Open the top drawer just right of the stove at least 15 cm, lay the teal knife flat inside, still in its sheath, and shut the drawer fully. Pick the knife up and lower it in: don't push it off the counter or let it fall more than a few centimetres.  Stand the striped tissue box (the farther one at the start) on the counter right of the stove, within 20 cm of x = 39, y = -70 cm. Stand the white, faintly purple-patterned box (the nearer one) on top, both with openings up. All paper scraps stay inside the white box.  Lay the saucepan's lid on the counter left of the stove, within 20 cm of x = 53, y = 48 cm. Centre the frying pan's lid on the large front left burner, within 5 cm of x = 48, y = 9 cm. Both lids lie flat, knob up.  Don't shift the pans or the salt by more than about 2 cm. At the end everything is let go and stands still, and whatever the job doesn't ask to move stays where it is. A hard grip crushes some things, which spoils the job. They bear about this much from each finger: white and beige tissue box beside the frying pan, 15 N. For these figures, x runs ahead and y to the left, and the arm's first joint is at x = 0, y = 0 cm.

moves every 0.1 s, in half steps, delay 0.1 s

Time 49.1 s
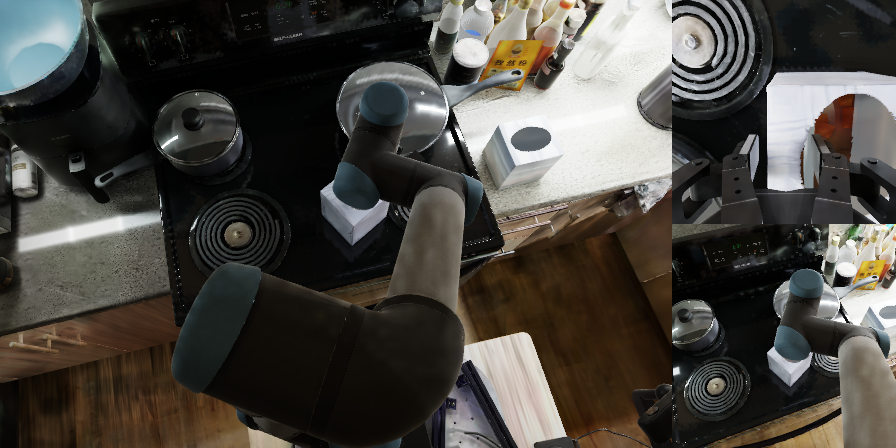C570 R516732357500600500426500433040

R501504502
hold
hold
hold
hold
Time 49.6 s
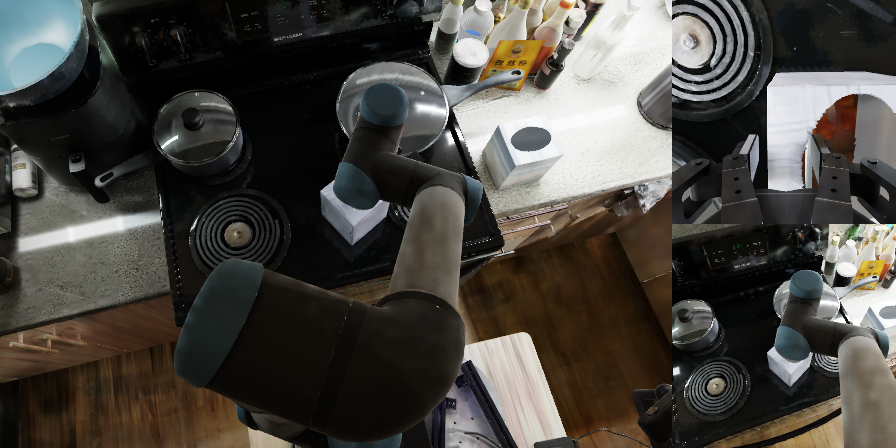C570 R516733357500600500426500433040

hold
R500496500500500500483
R500496500500500500483
R500496500500500500483
hold
hold
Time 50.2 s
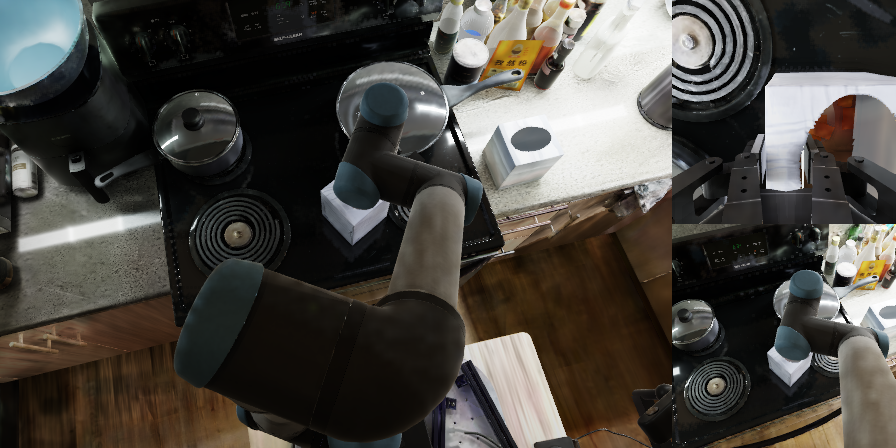C570 R516733357500600499426500433025

hold
R501486502
R501474502
R500454500
R500436500
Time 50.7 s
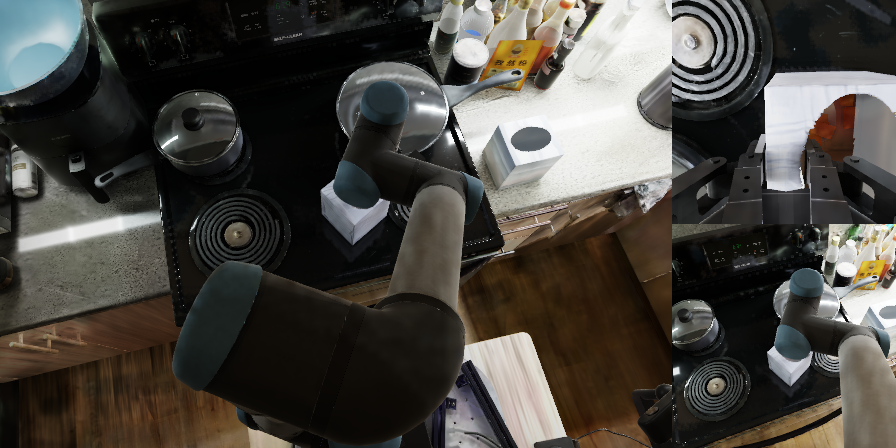C570 R516731357500600500426500433023

R500414500
R500396500
R500378500
R500366500
R500382500
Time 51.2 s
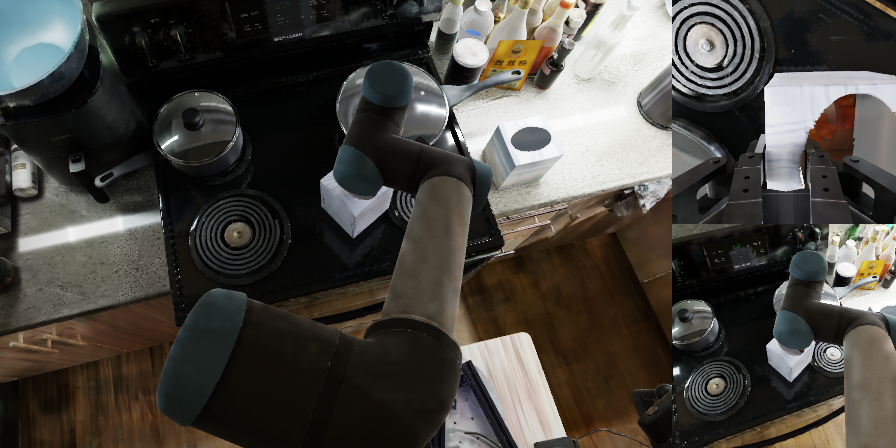C570 R516718357500600500426500433023

R499402498
R499434498
R499460498
R500478500
R500490500
